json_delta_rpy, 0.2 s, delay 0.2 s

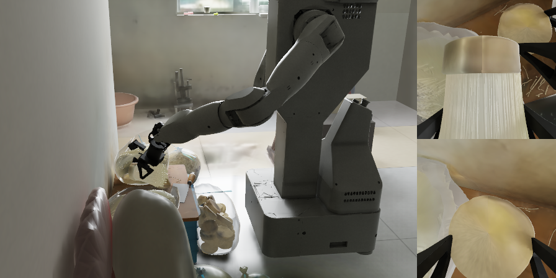R 715 22 114, 64 43 -64, 38 -90 -23, 73. L 660 141 175, 35 -26 -90, -43 -90 9, 67. Camera 552 1806 921, -8 -94 -34, -100 9 0

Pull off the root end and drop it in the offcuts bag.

{"right": {"position": {"x": -29.1, "y": -4.2, "z": 0.3}, "rotation": {"roll": -0.1, "pitch": 0.0, "yaw": -0.1}, "grip": 0.45}, "left": {"position": {"x": -3.5, "y": -6.1, "z": 0.3}, "rotation": {"roll": -1.2, "pitch": -0.8, "yaw": -1.3}, "grip": 0.45}}
